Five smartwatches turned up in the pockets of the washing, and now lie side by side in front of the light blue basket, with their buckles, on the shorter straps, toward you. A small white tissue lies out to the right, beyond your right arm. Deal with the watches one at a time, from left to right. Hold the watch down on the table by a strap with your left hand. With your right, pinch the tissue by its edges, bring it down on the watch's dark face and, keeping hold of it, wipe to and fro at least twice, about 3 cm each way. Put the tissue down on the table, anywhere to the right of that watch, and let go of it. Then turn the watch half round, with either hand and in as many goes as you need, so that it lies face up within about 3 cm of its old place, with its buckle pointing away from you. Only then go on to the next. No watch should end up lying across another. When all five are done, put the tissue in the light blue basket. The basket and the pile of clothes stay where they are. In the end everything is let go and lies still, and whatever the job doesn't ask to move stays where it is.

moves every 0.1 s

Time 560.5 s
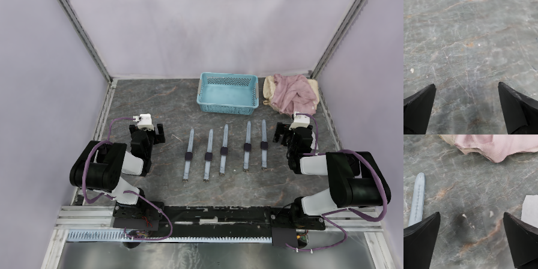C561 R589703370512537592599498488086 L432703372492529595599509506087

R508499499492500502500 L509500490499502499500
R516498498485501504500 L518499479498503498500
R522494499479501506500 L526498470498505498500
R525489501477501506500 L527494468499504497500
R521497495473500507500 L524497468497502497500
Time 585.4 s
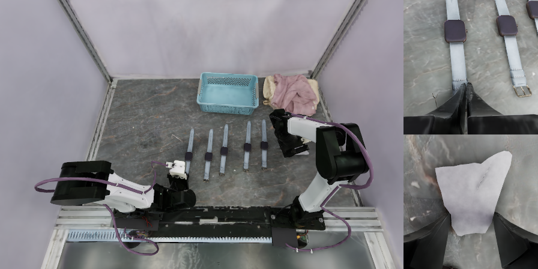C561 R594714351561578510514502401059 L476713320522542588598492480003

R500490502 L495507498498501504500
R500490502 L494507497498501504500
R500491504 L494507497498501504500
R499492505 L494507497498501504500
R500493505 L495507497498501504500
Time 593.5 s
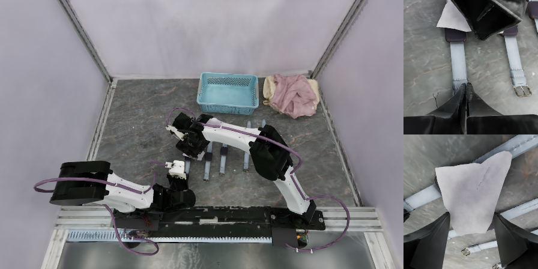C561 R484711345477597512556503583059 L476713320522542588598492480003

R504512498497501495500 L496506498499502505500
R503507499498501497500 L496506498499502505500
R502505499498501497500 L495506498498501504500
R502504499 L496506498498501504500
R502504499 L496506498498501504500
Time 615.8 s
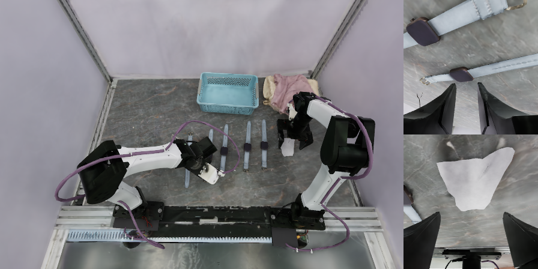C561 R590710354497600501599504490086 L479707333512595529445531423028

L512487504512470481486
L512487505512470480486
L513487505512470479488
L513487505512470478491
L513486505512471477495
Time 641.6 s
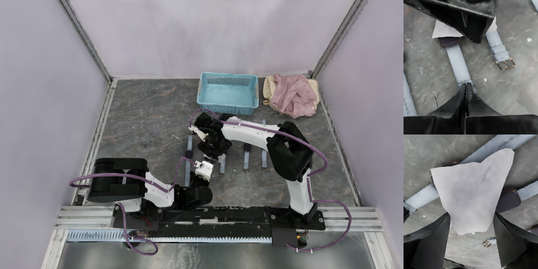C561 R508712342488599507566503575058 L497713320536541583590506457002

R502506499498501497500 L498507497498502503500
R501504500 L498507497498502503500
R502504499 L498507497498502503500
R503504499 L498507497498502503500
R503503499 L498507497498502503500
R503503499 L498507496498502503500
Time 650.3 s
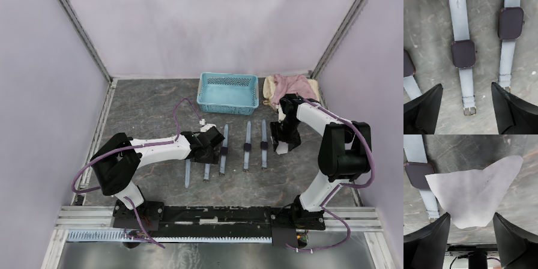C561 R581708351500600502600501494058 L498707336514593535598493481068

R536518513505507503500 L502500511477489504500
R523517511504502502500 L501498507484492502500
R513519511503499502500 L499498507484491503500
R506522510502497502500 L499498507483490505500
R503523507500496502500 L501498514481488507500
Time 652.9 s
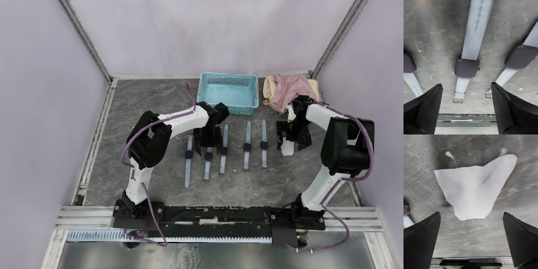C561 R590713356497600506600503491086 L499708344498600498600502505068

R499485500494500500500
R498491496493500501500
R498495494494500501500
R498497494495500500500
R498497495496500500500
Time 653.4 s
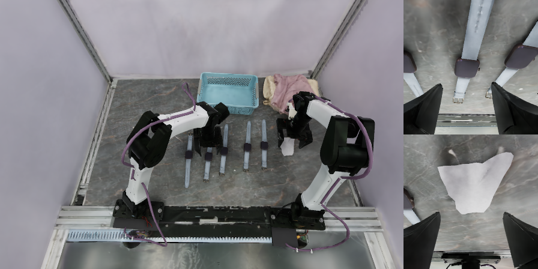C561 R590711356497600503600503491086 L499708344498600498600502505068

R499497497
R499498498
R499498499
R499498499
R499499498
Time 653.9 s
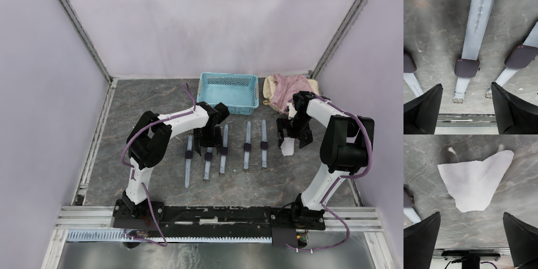C561 R590710356497600501599503491086 L499708344498600498600502505068

hold
hold
hold
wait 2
L500510500
L500519500
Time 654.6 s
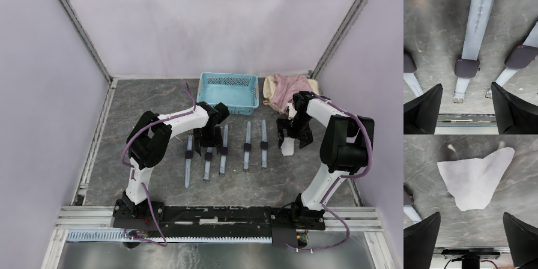C561 R590710355497600500599503491086 L499708344499600498600501505068

L499523500
L499526499
L499524499
L500523499
L499522498497500502500
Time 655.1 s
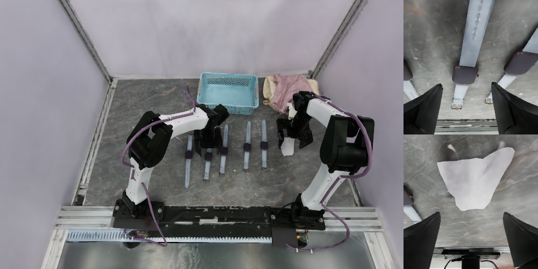C561 R590710355497600500599503491086 L500711344500600499600500505068

L498521497497500502500
L497519497497500502500
L497517497497500502500
L497516497497500502500
L497516496497500502500
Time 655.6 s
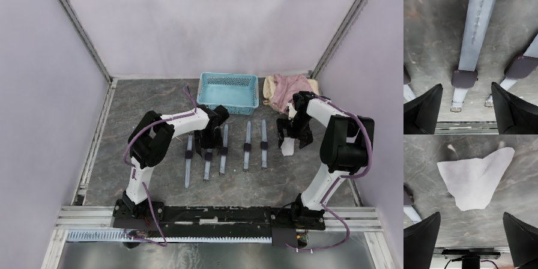C561 R590710355497600500599503490086 L500713345500600499600501505068

L497515496497500502493
L497510497498500501493
L500503499499500500486
L500500500500500500486
L500500500500500500486
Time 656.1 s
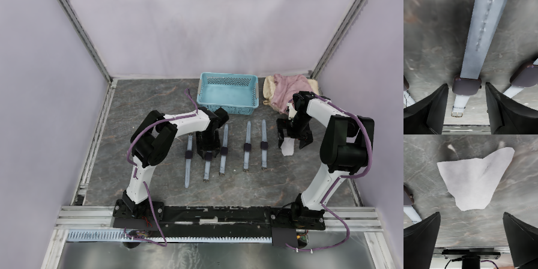C561 R590710355497600500599503490086 L499716344498600497600502505050

L499500500500500500486
L499500500500501500486
L499500499500501500486
L499500499500500501487
L499500499500500501488
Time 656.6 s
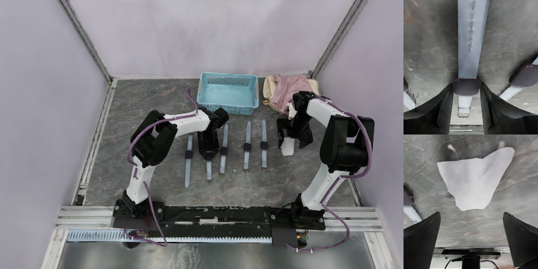C561 R590710355497600500599503490086 L499716344499600497600502505037

L499500499500500501493
L499500499500500501493
L498492499500500501493
L498485499
L498468497
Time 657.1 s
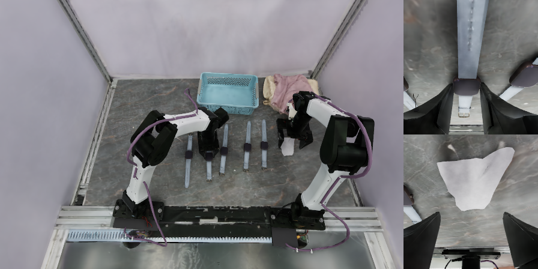C561 R590710355497600500599503490086 L499716343498600496600502505037

L499452496
L503437497
L505426498504500497490
L503439498504500496490
L501457496503500497490
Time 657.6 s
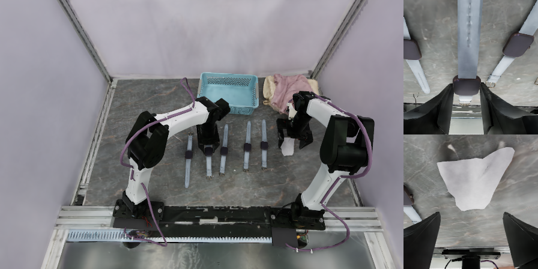C561 R590710355497600500599503490086 L499701343498600496600503505036

L500475495
L502483497
L504484499
L506484501503500497490
L506486502503500497490
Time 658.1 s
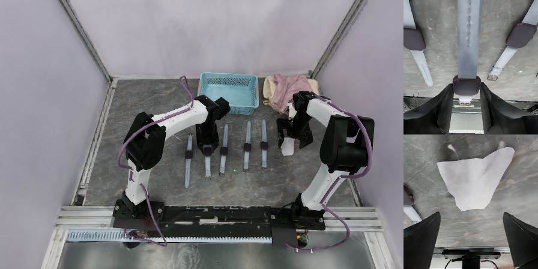C561 R590710355497600500599503490086 L498697342497600496600503504036

L504490503502500498490
L502496502
hold
L499503500
L499503500
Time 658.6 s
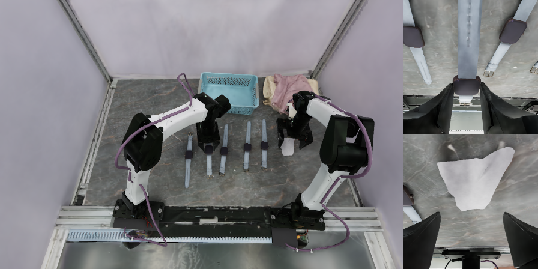C561 R590710355497600500599503490086 L499695342499600497600501504036

L500503500
L500503500
L500503500
L500503500
L500503500
L500503500
L500503500
L499503500500523501490
L499503500500547501490
L500502500500568501490
L500503499500580501490
L498502499500586502490
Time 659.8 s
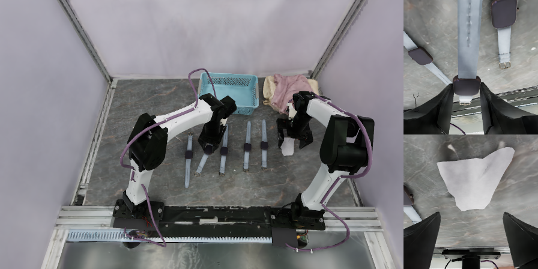C561 R590710355497600500599503490086 L499695341498600499587501450036

L496502501501588502490
L496502502501589502490
L497502504501589502490
L497502504501590502490
L496502503500590502490
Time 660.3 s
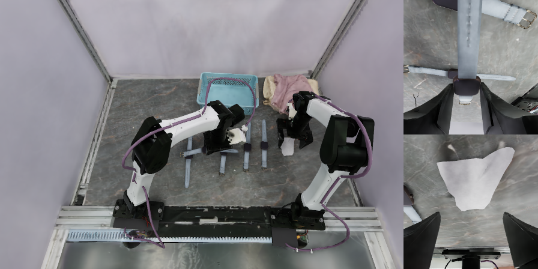C561 R590710355497600500599503490086 L497696341496600500503500400036

L497499503501590500490
L500494505501590498490
L503492505502590497490
L505493505502591497490
L506510501501575497490
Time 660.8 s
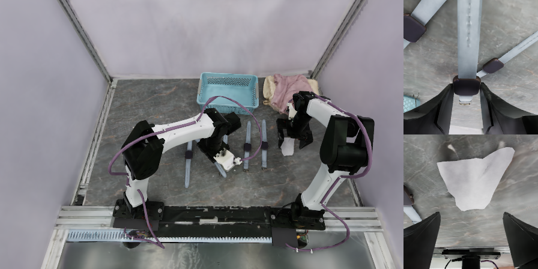C561 R590710355497600500599503490086 L494696343497600502417499445036

L507525498501558498490
L508537496501544498490
L510542496501537497490
L511535498502526496490
L511528501502517496490
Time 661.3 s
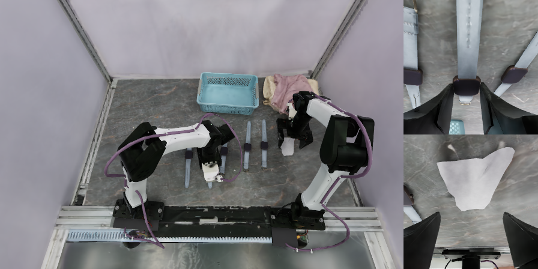C561 R590710355497600500599503490086 L495709342499600502401499488036

L510521502501510496490
L506519500500506498490
L502518498499505499490
L500516496499504500490
L499513496498503501490
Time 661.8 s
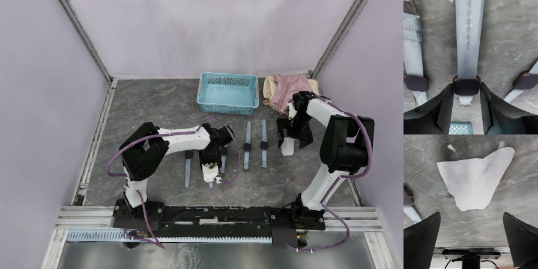C561 R590710355497600500599503490086 L497712343502600504400503493036

L498512496498503501490
L498511495498503501490
L498509495498503501490
L497509495498502501520
L497509494498502502520
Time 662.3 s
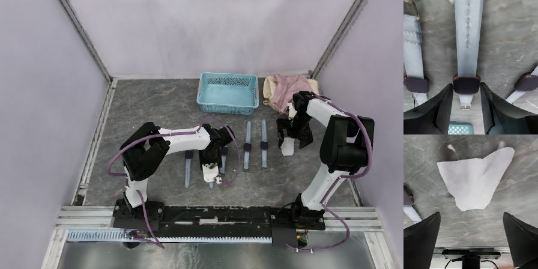C561 R590710355497600500599503490086 L497713343502600504400503493046

L497508495498502501517
L498506496
L499504497
L501502498
hold
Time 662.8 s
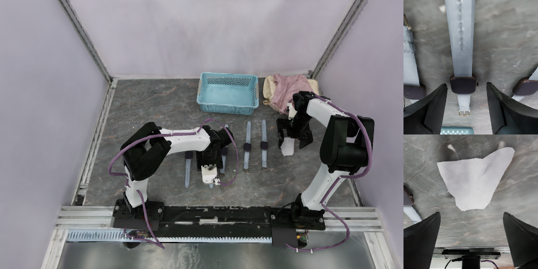C561 R590710355497600500599503490086 L496715342501600503400501495055

L501489499500498499500
L500477498501497499500
L502472498505491496500
L504467500509484494500
L509465500513479490500
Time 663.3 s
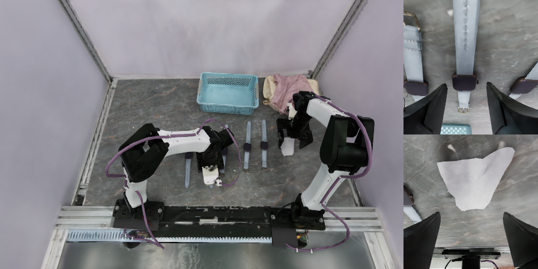C561 R590710355497600500599503490086 L497711340503600505401503490055

L509468500515476489500
L509476497515474489500
L511481497515473488500
L513484498515472486493
L515485499515472485493
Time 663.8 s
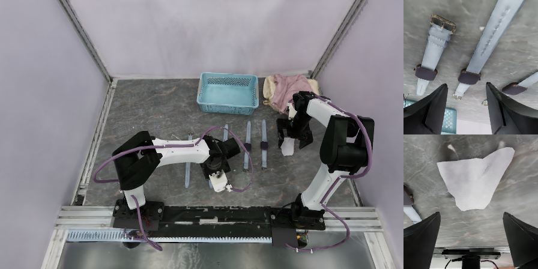C561 R590710355497600500599503490086 L500708335508598519406514469051

L516485500515472483486
L518485501515472481486
L518486501515472480486
L518485501515472479486
L520484501515472477486
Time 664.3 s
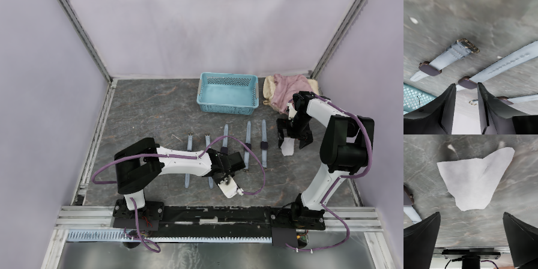C561 R590710355497600500599503490086 L505710330514593534419531450027

L520485501514473476486
L515485504511479480486
L514485505511480481488
L514485505510481482491
L514486504510482482500
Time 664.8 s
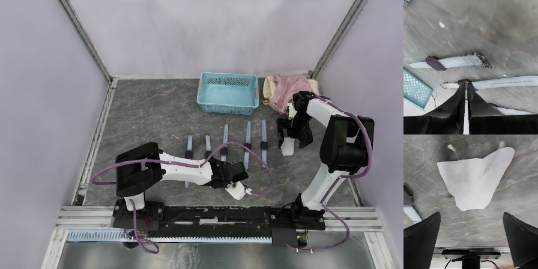C561 R590710355497600500599503490086 L509709327521586546436548440003

L511488504508486485500
L509490505508486486500
L509491505507486487500
L511490503508486485500
L512492502508486485500
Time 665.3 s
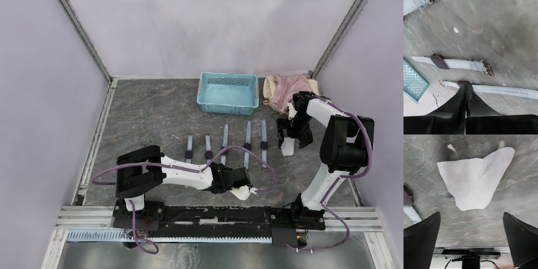C561 R590710355497600500599503490086 L512709325525581553449557436002

L509493504507488488500
L507492506505490491500
L504492508505492493500
L504491508504493493500
L504491507504494494500
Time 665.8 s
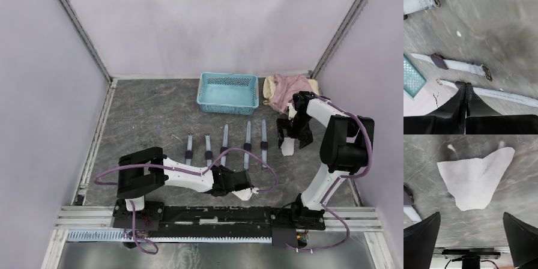C561 R590710355497600500599503490086 L512709325525579556454560435002

L504491507504495494500
L504492506504496495500
L504493505503497496500
L503495503502498497500
L502496502
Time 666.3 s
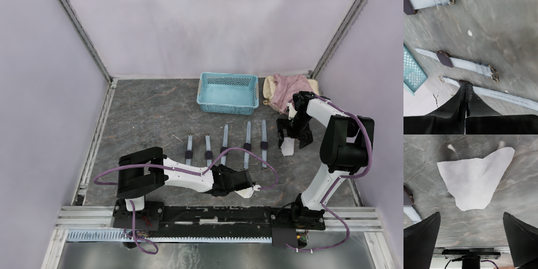C561 R590710355497600500599503490086 L513708326526576559460565435002

L501497501
L501498500
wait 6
R500508500 L501508500
R501516499 L501517500
R501519499 L501521500
R501518501 L498526500
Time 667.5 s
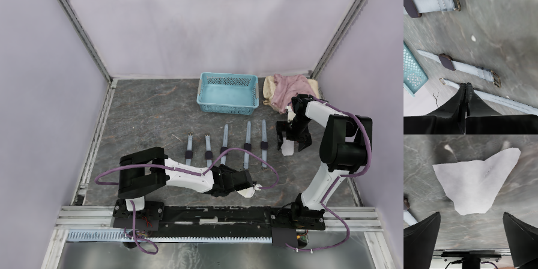C561 R590714353496600499599503490086 L515709326529575560462566435002

R500513504 L496525499499501503500
R500509505 L496520499
R500508503 L496519497498501503500
R500508501 L494521496497501504500
R500507500 L493520495497502505500
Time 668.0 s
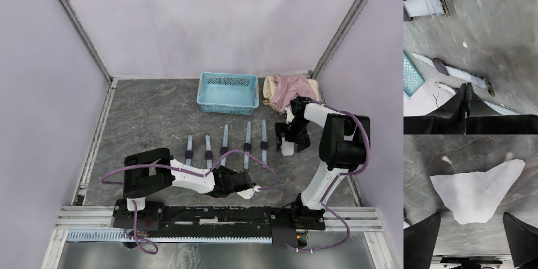C561 R590717354497600500599503490086 L515713326528575560462566435002

R500506499499500500500 L492518496497501505500
R500504500 L494515496497501504500
R500504500 L495514496497501503500
R500504500499500500494 L495514496497502503500
R501504500499500500494 L495514496497502503500
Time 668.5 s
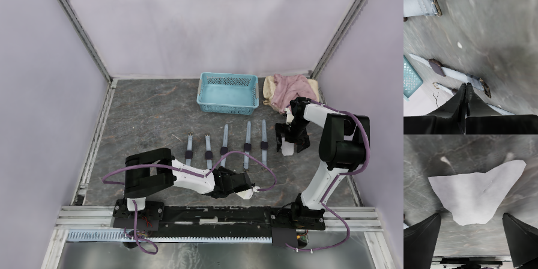C561 R590718354497600499599503490083 L514714326528576559461565435002

R500504500499500500488 L495513497498501503500
R500503501499500500488 L497508497
R500503501500500500488 L498507498
R500503501500500500488 L497507498
R500503501500500500488 L497507499499501502505
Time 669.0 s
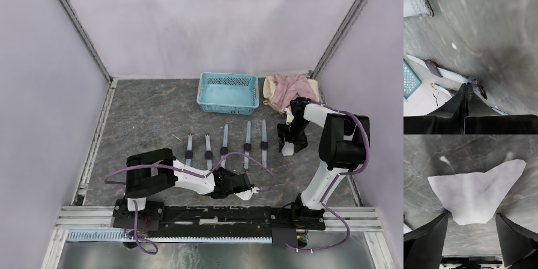C561 R590718354497600499599503490063 L514715326527576559460565435002

R500503501500500500488 L497506498499501502505
R500503501500500500488 L497506498
R500503501500500500489 L497506498
R500503501500500500494 L497506498
R500503501500500500494 L497506498
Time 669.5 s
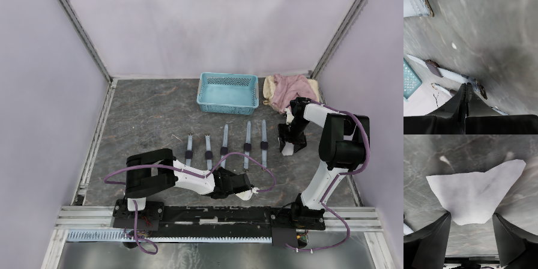C561 R590718353497600499599503490057 L514715326527576559460565435002

R500503501507500500494 L497506498
R500502501515500499504 L498506498
R500501501521500498500 L497506498
R500501501524500498500 L497506498
R500501502524500498500 L498506498
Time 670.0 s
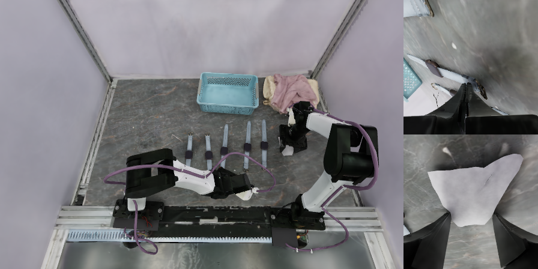C561 R590717353499598519599503490057 L514715326527576559460565435002

R500501501524500498500 L497506498
R499501501524499498500 L497506498
R500501501524499497500 L498506498
R500501501524499497500 L497506498
R500501501524499497500 L497506498
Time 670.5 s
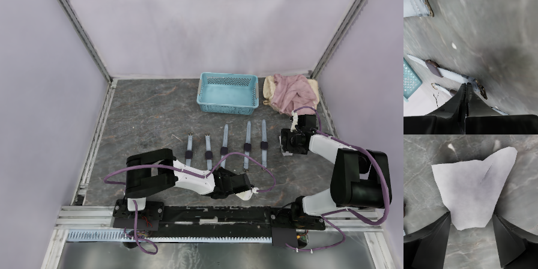C561 R590715353502587549600503491057 L514715326527576559460565435002

R500501501520500498500 L497506498
R500501501515500498500 L497506498
R500499502509500499500 L497506498
R500496502505499499500 L497506498
R500494500 L497506498
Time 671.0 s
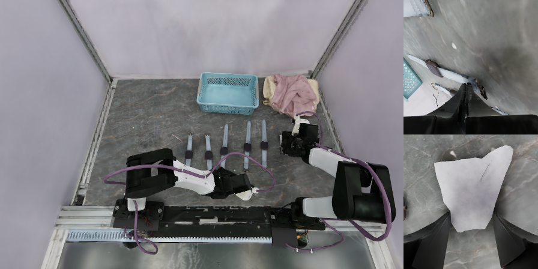C561 R590714354503578562600503491057 L514715326527576559460565435002

R500491499 L497506498
R500489500502499499500 L497506498
R500488500 L497506498
R500488500 L497506498
R500488501 L497506498
R500488502503499499500 L497506498
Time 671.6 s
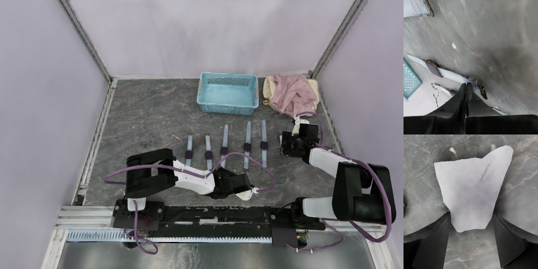C561 R590714353503579561600503491057 L514715326527576559460565436002

R500488503503499499500 L497506498
R500488504504500499500 L497506498
R500491505503500499500 L497506498
R500494505 L497506498
R500497504 L497506498
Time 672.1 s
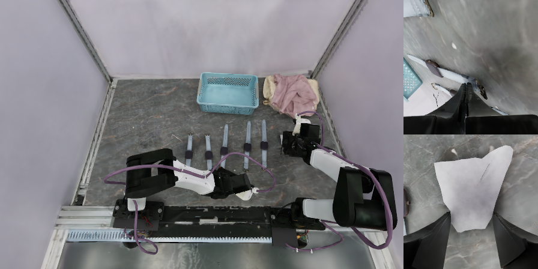C561 R590712353503578563600503491057 L514715326527576559460565436002

R500497504 L497506498
R500497504 L497506498
R501498504 L497506498
R501499502 L497506498
L497506498
L497506498
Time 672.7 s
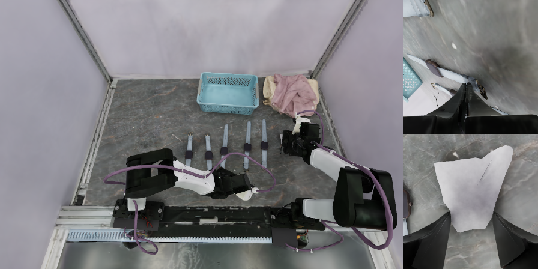C561 R590711354504577563600502492057 L514715326527576559460565436002

L497506498
L497506498
R500502501493500501507 L497506498
R500504501486500502500 L497506498
R500507500479500503500 L497506498
R499512493474500503500 L497506498
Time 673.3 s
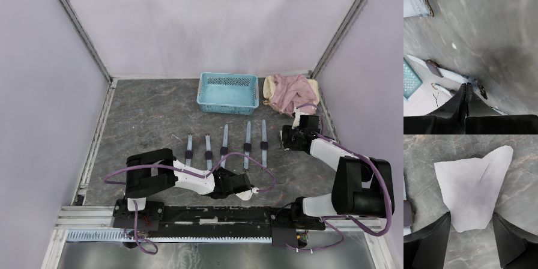C561 R591710358503583556600502491057 L514715326527576559460565436002

R499515485478500503500 L497506498
R499516481484500502500 L497506498
R499513480490500502500 L497506498
R499509484493500501500 L497506498
R499508487494500501500 L497506498
